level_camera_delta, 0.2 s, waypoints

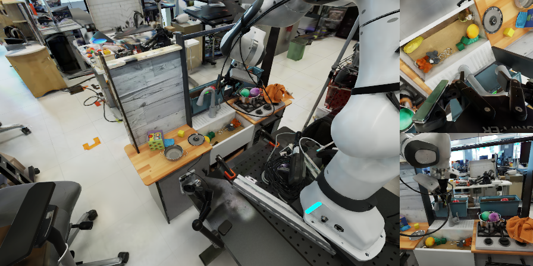R 124 566 879, -34 94 0, -93 -34 -13, 66. Camera 781, 0 70 72, 100 1 0

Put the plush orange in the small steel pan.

R470497469492508506501
